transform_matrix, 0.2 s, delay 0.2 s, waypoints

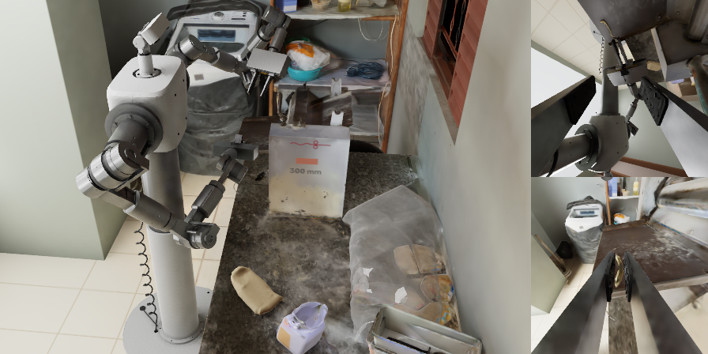R 253 330 271, 11 94 -31, 99 -11 -1, 10. L 300 411 464, -31 -63 -71, 88 -47 3, 55. Camera 537 -1562 1411, -8 82 -56, 99 10 0
right matrix: 0.042 0.994 0.105 0.253 0.309 -0.113 0.944 0.330 0.950 -0.007 -0.312 0.271; gripper: 0.010
left matrix: 0.356 0.881 -0.312 0.300 0.615 -0.472 -0.632 0.411 -0.704 0.033 -0.709 0.464; gripper: 0.055

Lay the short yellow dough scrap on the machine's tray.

right matrix: 0.046 0.994 0.103 0.253 0.312 -0.112 0.944 0.344 0.949 -0.011 -0.315 0.255; gripper: 0.016
left matrix: 0.356 0.880 -0.313 0.299 0.614 -0.473 -0.632 0.411 -0.705 0.033 -0.709 0.463
